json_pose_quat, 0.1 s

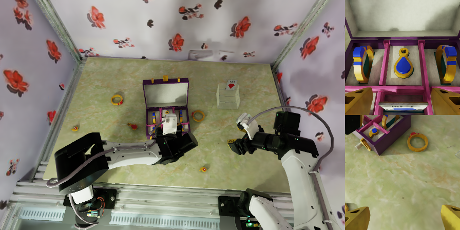R 242 -251 150, 44 54 -72, 77 -63 -1, 68. L 299 14 80, 86 13 -50, 13 -99 -2, 58. Camera -21 -15 784, 47 2 -88, 6 -100 1
{"right": {"position": [0.242, -0.251, 0.150], "rotation": [0.165, -0.838, -0.394, -0.338], "gripper": 0.068}, "left": {"position": [0.299, 0.014, 0.080], "rotation": [0.043, -0.864, -0.052, -0.499], "gripper": 0.058}}

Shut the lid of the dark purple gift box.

{"right": {"rotation": [0.165, -0.839, -0.394, -0.338]}, "left": {"position": [0.316, 0.015, 0.133], "rotation": [0.034, -0.865, -0.057, -0.497]}}
